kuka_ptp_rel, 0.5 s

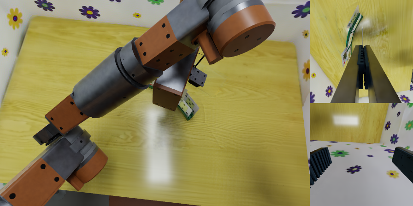R joints -9 121 129 -115 98 -132 18, 381 -362 429, 29 1 -96, 96 1 29, 88. L joints -144 -114 138 -82 -35 130 40, 458 19 227, 0 1 -100, -93 37 1, 1. Camera 282 67 664, 29 -1 -96, -1 -100 1

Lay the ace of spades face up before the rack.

L: PTP_REL {A1 0.31, A2 -0.24, A3 0.24, A4 -3.04, A5 -1.12, A6 2.68, A7 -6.48}
L: GRIP(0.0)
